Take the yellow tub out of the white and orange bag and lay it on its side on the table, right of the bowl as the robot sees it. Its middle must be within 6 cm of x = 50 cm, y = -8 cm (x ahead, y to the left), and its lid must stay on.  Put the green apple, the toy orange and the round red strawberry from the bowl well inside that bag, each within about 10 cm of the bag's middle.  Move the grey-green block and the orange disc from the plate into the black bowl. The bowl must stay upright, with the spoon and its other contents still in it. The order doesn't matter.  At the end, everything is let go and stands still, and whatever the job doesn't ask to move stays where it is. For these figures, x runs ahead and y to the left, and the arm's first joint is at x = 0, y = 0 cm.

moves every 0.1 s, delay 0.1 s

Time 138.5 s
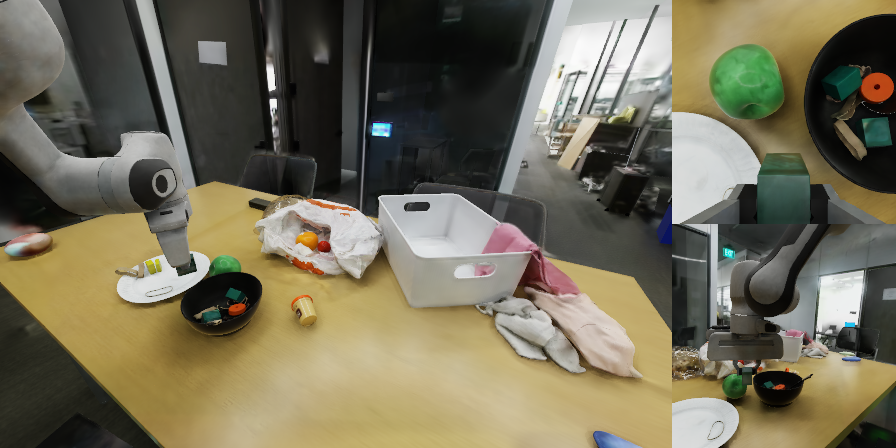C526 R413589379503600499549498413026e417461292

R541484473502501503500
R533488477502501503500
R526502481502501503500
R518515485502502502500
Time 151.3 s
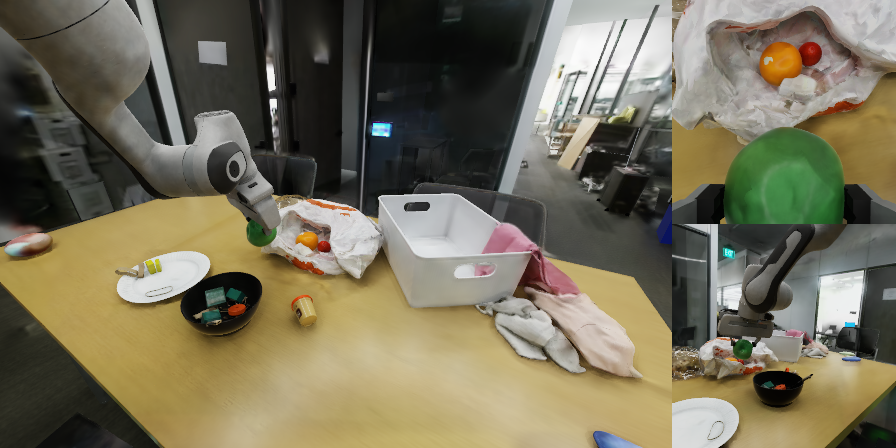C526 R452579406513596525570509429068e425467300

R537512518507506497500
R539512521508506497500
R545511524510508496500
R535511520508506497500
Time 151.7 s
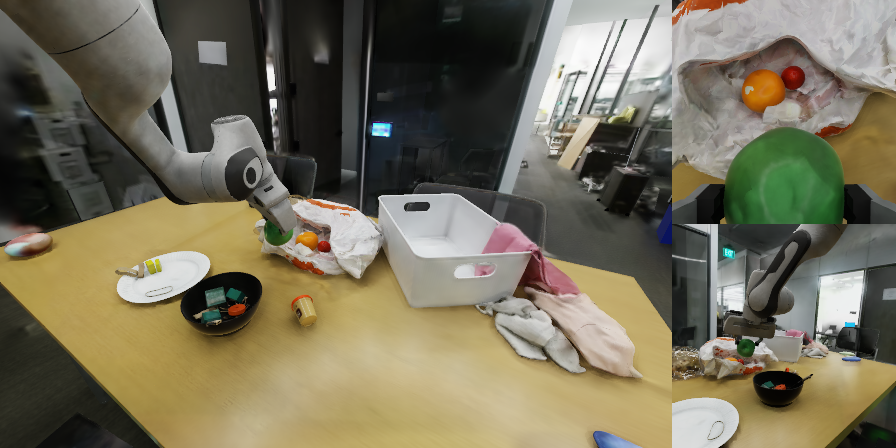C526 R463580409517594530565512425068e427469303

R535516521508506497500
R536520523509507497500
R541523526510509496500
R539533528510510496500
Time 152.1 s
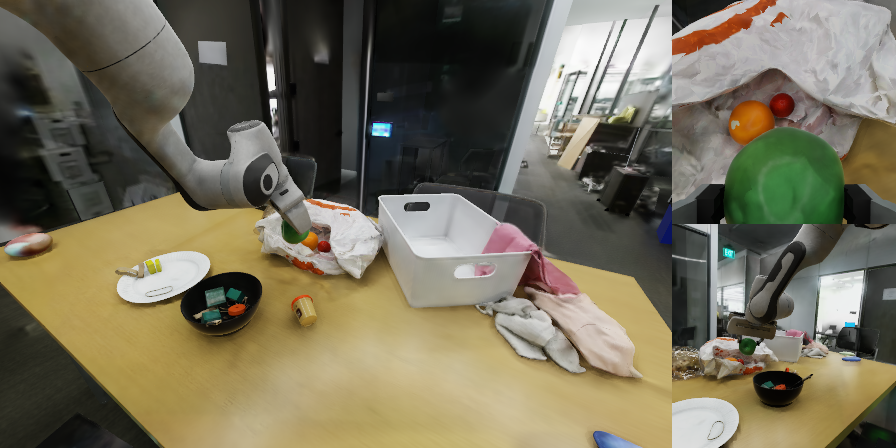C526 R473581413522591535560516421068e430473308

R533540529510509496500
R524539527509507497500
R517539525506504498500
R512534522504502499500
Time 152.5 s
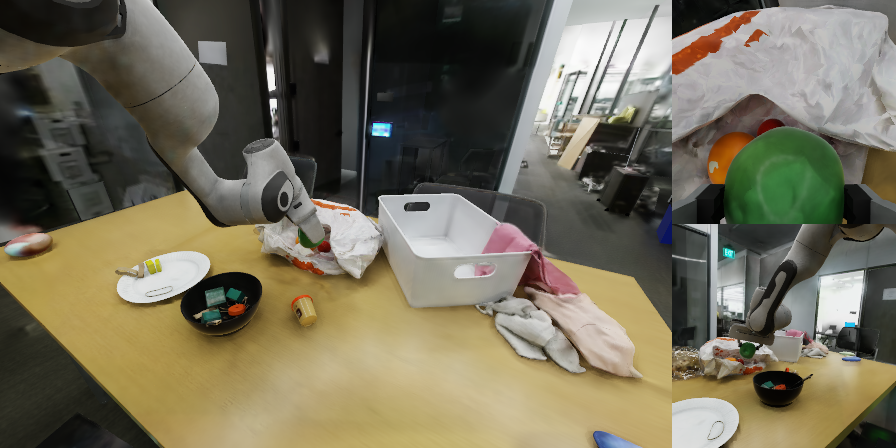C526 R482589418528588539553520418068e431481315

R510529520504501499500
R509522517504501500500
R509520514503500500500
R509519512503500500500
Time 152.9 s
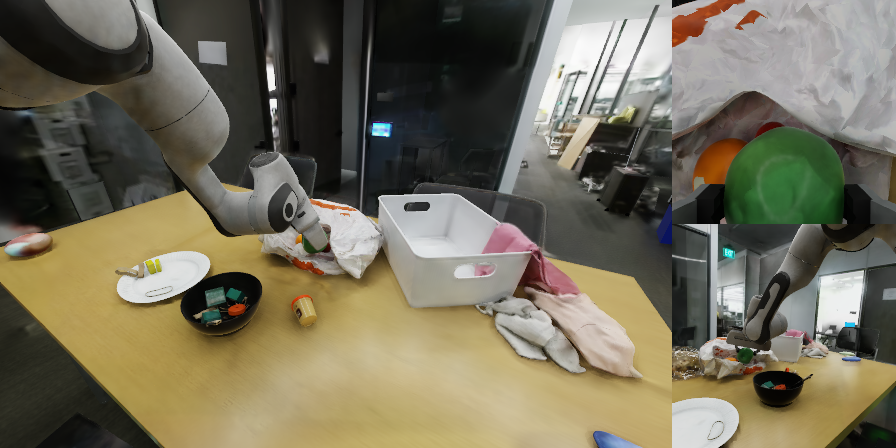C526 R484595422529587539552520417068e432487320

R508518511503500500500
R507519511503500500500
R506519511503500501500
R506519511503500501500
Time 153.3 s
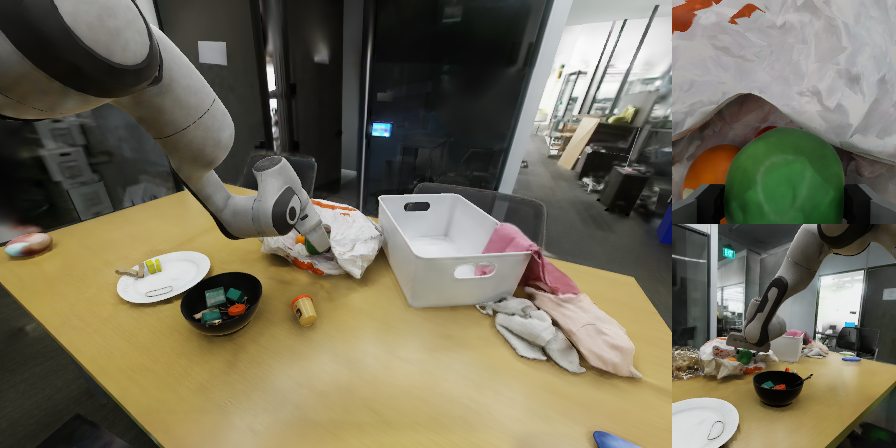C526 R485598423530587539552519417068e433490322

R505518510503500501500
R505515509503500501500
R503513508503500501500
R503511507503500501500
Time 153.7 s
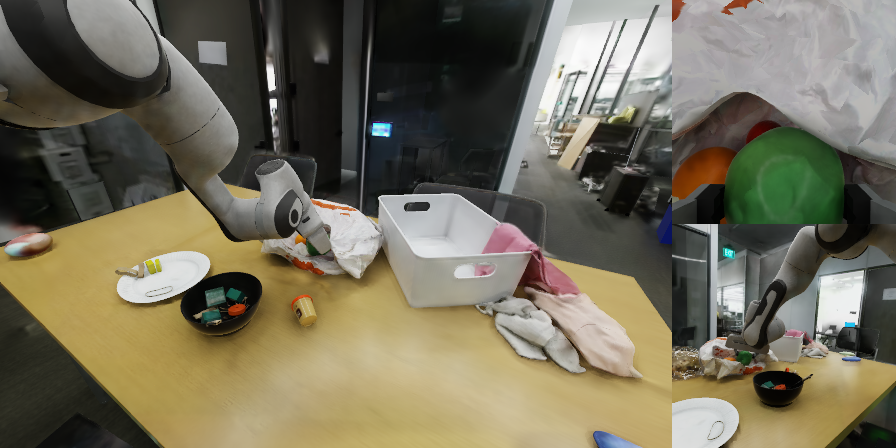C526 R486600424530587539552519417068e434492323

R502511506503500501500
R502510505503500501500
R502511505503500501500
R502510505
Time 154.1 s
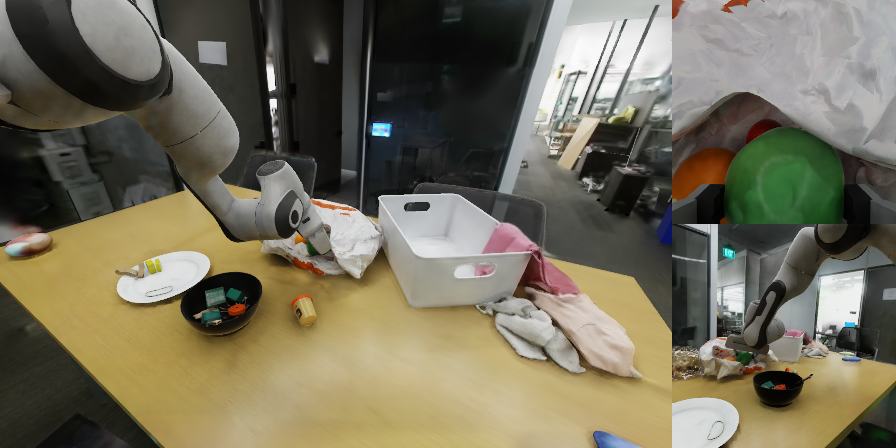C526 R486601425530587540552520417068e434493323

R503507504
R502504503
hold
R500497500
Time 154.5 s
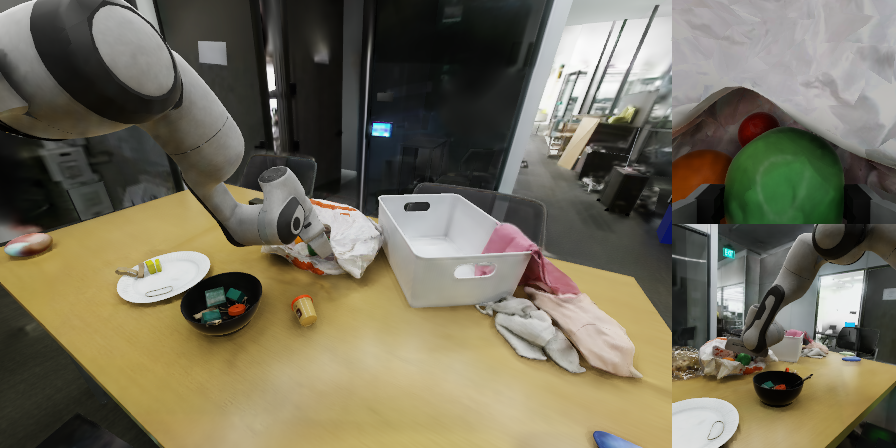C526 R487603426529586541551522417068e435495324

R500497499
R500497498
R500498498
R500498498
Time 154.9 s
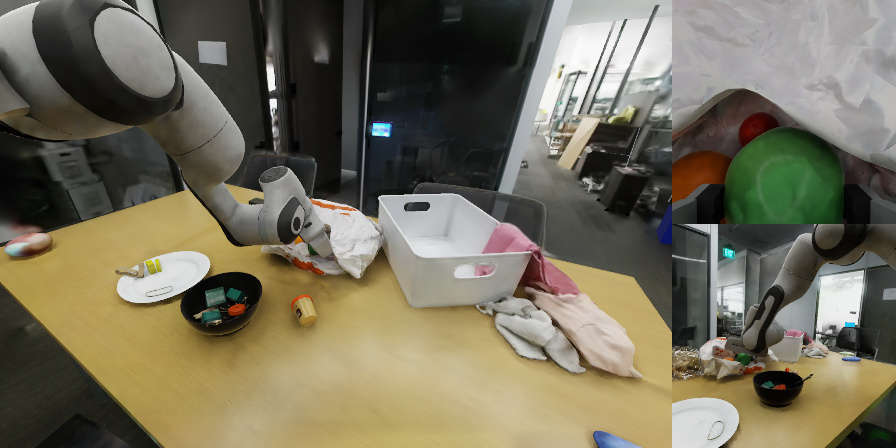C526 R487603426529586542552522418068e435496324

R500498498
R500498498
R500498498
R500498498
R500498498
R500498498
R499498498
R499498498
R499498498
R499499498
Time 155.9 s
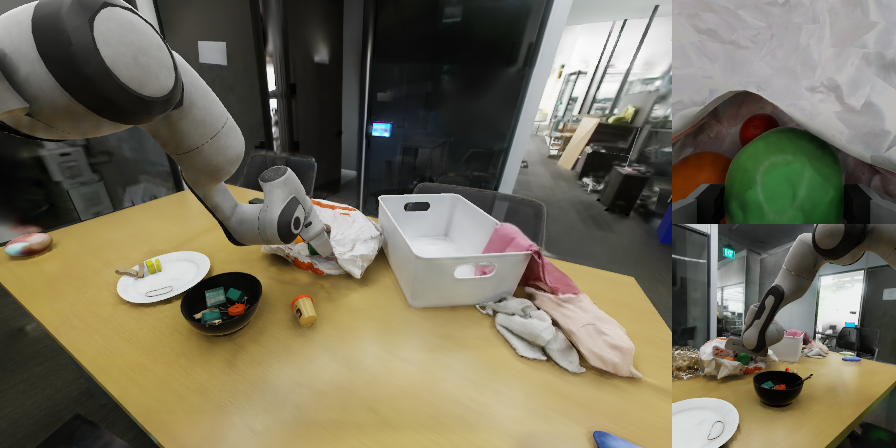C526 R487603427529586542552522418068e435496324

R499500497
R499501497
R499501497499500500514
R499501498499500500510
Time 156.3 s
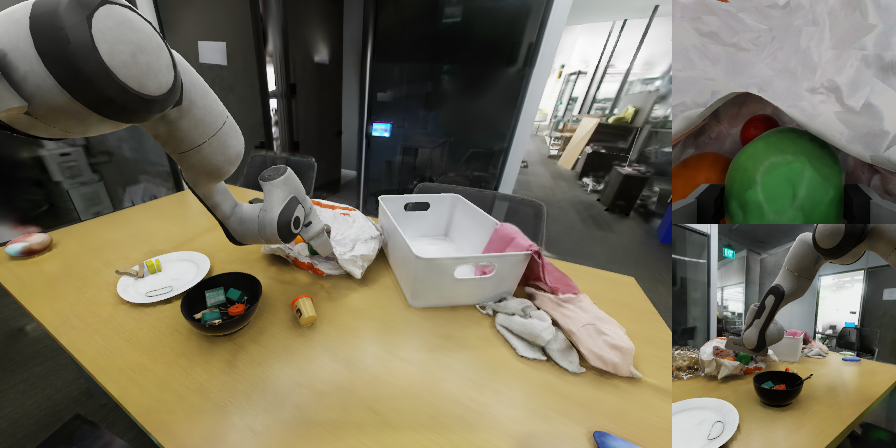C526 R487603426529586542552522418069e435495324

R499500499500500500508
hold
hold
hold
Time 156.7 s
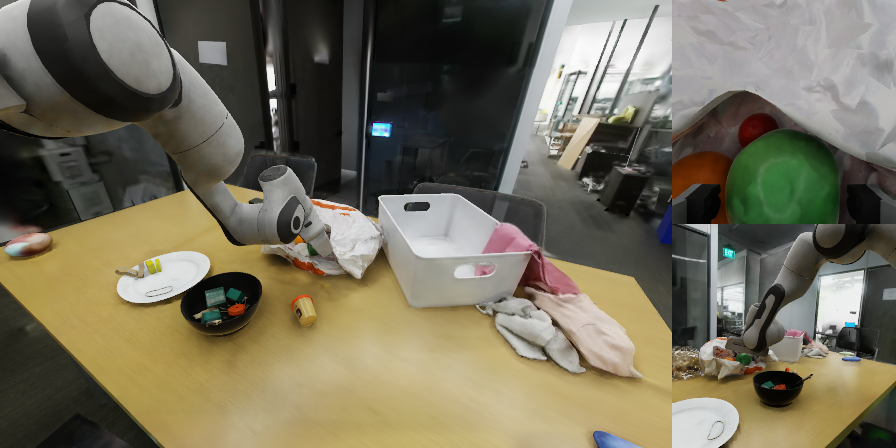C526 R487603426529586542552522417077e435494324

R496492495
R492484488
R487468481
R482454475
R479444471
R477439468
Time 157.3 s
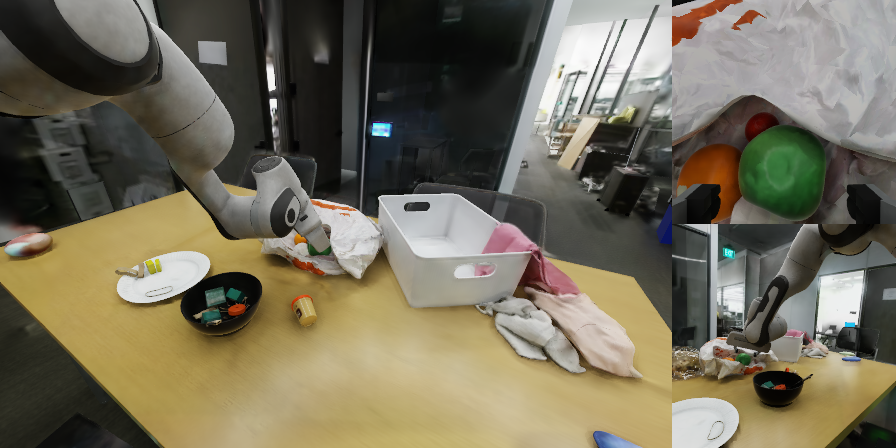C526 R484595422530586542552522418077e432487320

R479447469
R482457472
R488474480
R494488488
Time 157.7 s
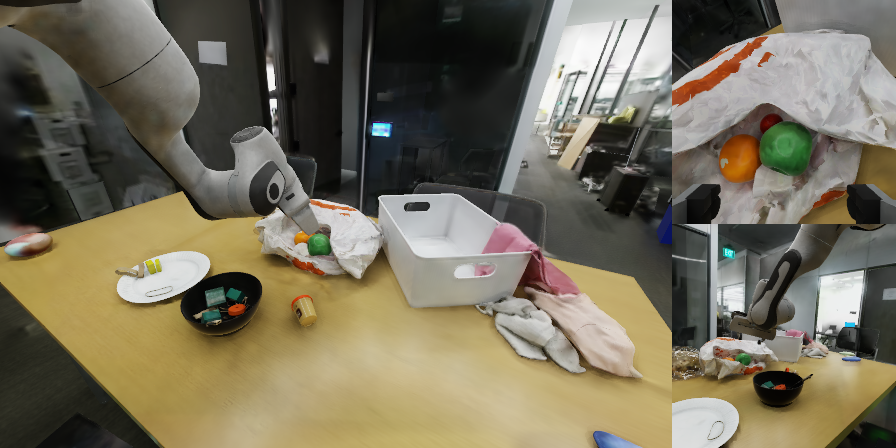C526 R479578415529585543552523418077e427475310

R498498495
R501502499
R502502502
R502501503
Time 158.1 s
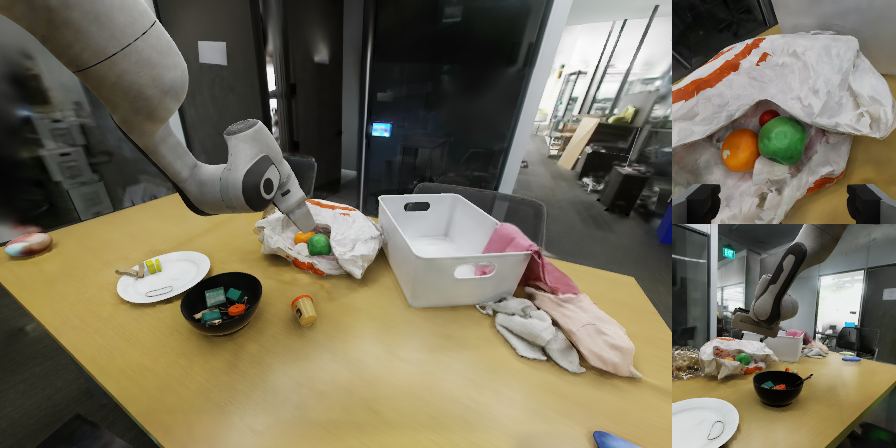C526 R477576412529586542552523418077e426472307

R501501503
R501501504
R501501504
R501501504
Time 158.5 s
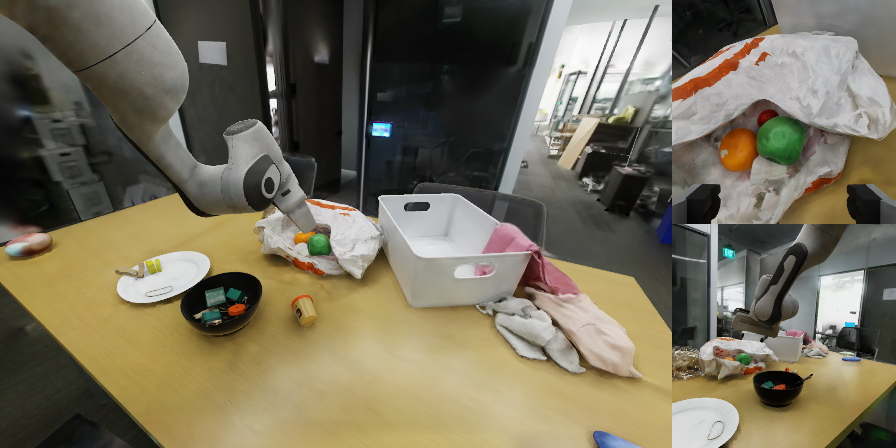C526 R477576412529586542552522418077e426472307

R501500504
R501501504
R501501503
R501502502
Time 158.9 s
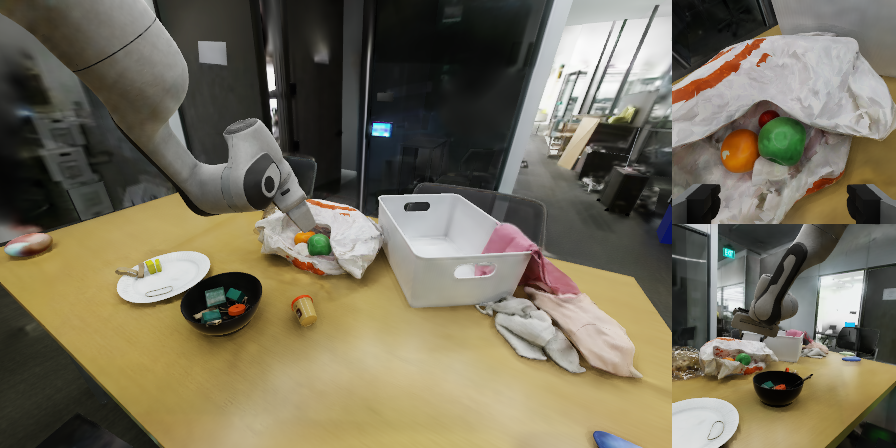C526 R477576412529586542552522418077e426472307

R501502501
R501502501
hold
hold
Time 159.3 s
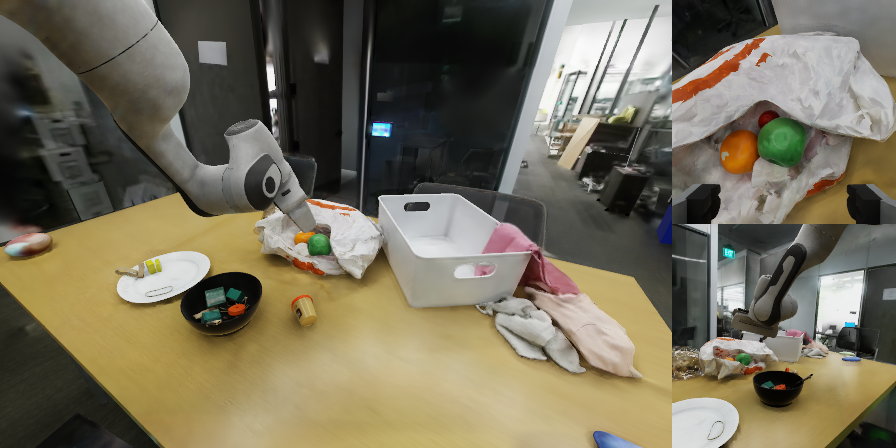C526 R478577413529586542552522417077e426472307

hold
hold
hold
hold
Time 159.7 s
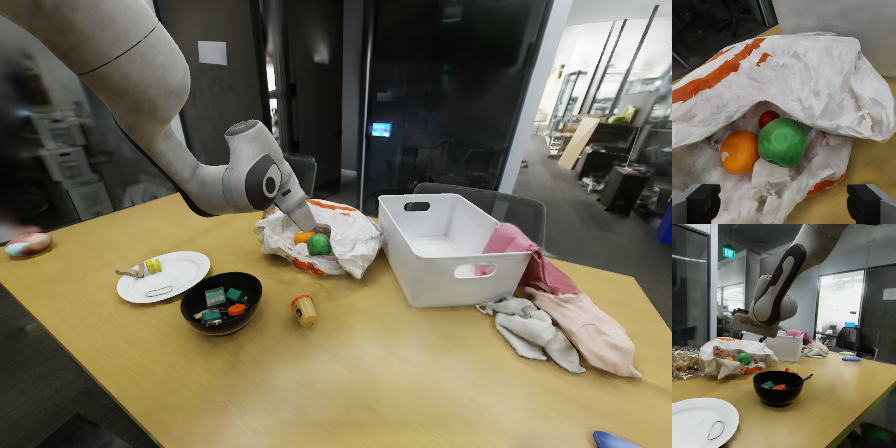C526 R478577413529586542552522418077e426472307

hold
hold
hold
hold
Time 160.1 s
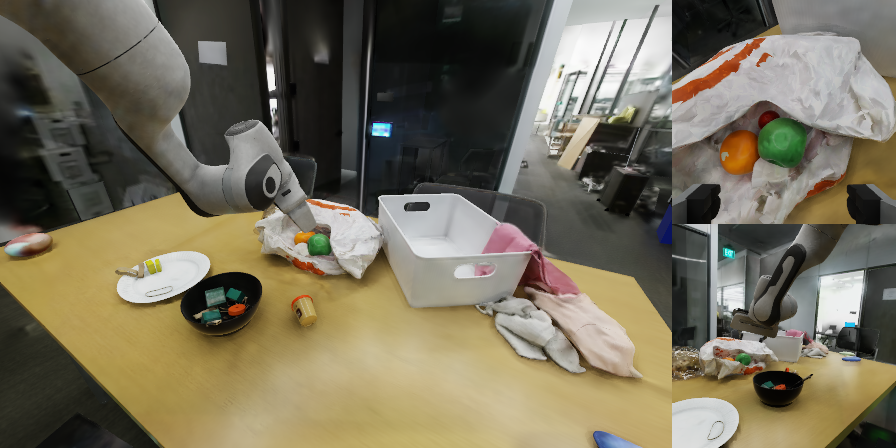C526 R478577413529586542552522418077e426472307

hold
hold
hold
hold
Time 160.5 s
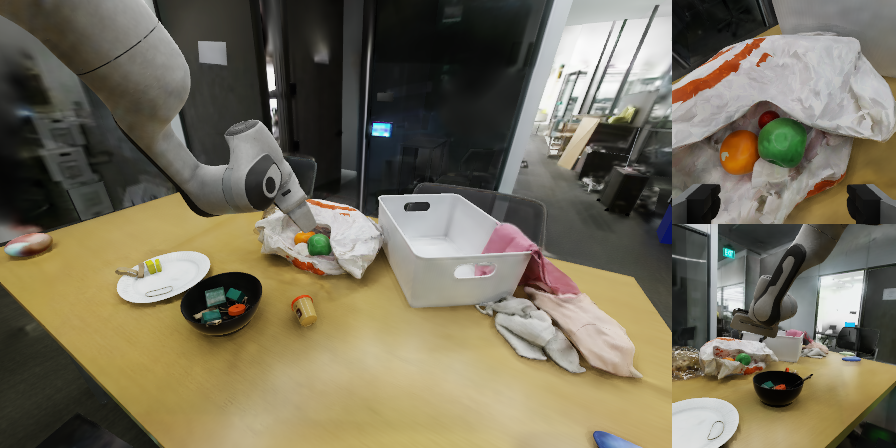C526 R478577413529586542552522418077e426472307

done
